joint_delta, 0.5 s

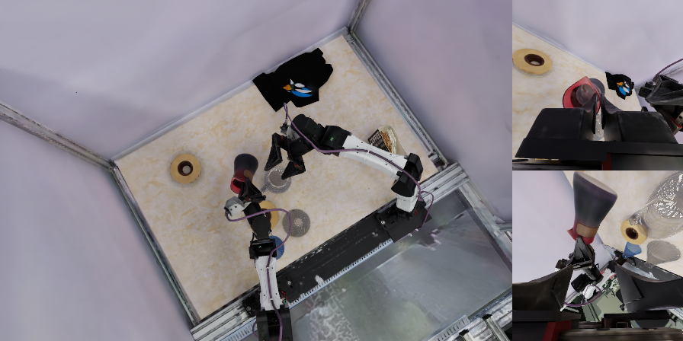R joints 31 113 105 -40 -38 77, 357 61 243, 11 80 -59, -47 -47 -74, 90. L joints -24 71 32 36 -18 -38, 383 166 221, 99 -11 -6, -5 -80 60, 6. Camera 188 241 1441, 17 -10 -98, -52 -85 0

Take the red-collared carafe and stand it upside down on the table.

R489502519541462530501 L378517479695318463494
